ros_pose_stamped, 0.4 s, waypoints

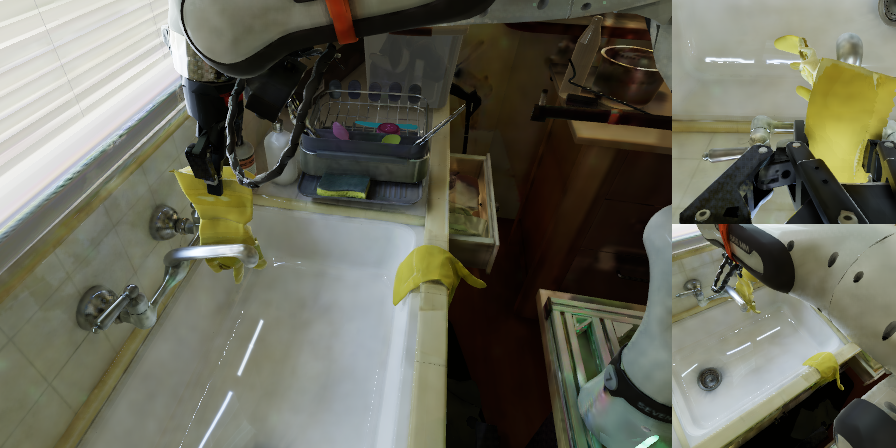R 676 -24 471, 13 0 -99, -5 100 -1, 39. Camera 391 433 828, 18 -73 -66, -97 -24 0
pose: {position: {x: 0.6762, y: -0.0244, z: 0.4708}, orientation: {x: -0.024, y: 0.998, z: -0.002, w: 0.063}}
gripper: {position: 0.0386}

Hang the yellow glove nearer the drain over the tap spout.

pose: {position: {x: 0.6901, y: 0.0357, z: 0.4435}, orientation: {x: -0.018, y: 0.993, z: -0.091, w: 0.070}}
gripper: {position: 0.0004}
